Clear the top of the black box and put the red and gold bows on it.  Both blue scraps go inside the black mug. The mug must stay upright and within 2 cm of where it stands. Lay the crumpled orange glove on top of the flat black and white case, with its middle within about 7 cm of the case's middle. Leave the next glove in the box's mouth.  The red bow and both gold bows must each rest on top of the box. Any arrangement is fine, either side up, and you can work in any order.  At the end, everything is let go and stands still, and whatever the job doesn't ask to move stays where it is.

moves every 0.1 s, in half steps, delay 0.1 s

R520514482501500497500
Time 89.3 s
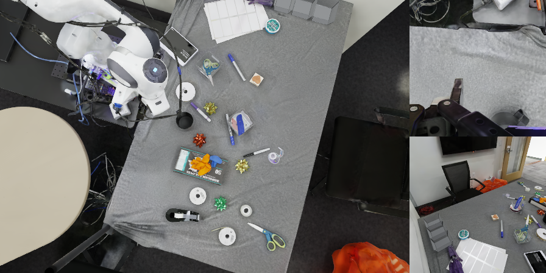C582 R435752321469595496524512596088e365648392

R539526463501498493500
R556536447502498492500
R566544437504498491500
R574546431506498490500
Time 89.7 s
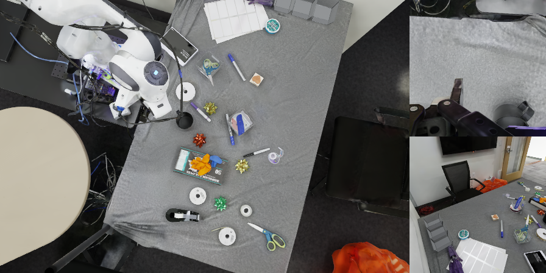C582 R438755317472596495524512596088e369647390

R579546428506498490500
R568536441505498493500
R568536441505496493500
R572536439505496493500
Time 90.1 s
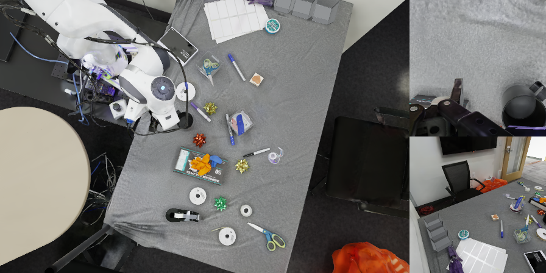C582 R447761309477597496524510597088e379647383

R578540433506496490500
R565534440504496491500
R566538437504496491500
R570540435504496491500
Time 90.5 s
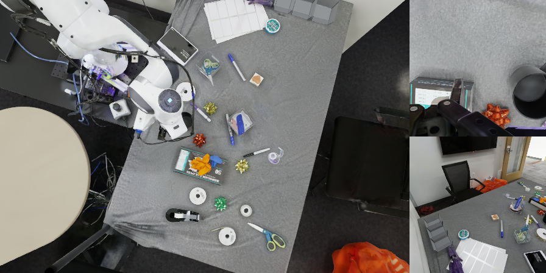C582 R455766301481598497523508597088e389648378

R576542430505496488500
R564534438504498491500
R565538436502498492500
R568540432502496492500
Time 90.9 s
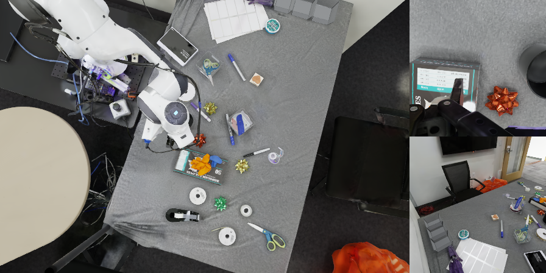C582 R463771294486599498522506597088e399650372

R576542425503496489500
R564536434504496491500
R565540431504496491500
R569542429503496489500
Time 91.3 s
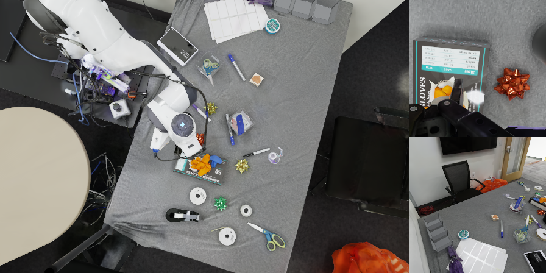C582 R471776287490599499522504598088e408655367

R573542429502496487500
R567538435502496490500
R559534441502496492500
R554530448502496492500
